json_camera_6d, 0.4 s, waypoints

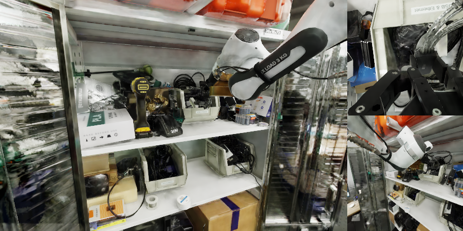R 162 -103 805, -16 39 91, -98 -1 -17, 29. Camera 541, 1 -98 -21
{"arm": {"position": [0.162, -0.103, 0.805], "rotation": [0.062, 0.920, -0.387, -0.985, -0.006, -0.173], "gripper": 0.029}}

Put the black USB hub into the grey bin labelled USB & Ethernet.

{"arm": {"position": [0.144, -0.110, 0.863], "rotation": [0.102, 0.923, -0.371, -0.976, 0.021, -0.216], "gripper": 0.000}}
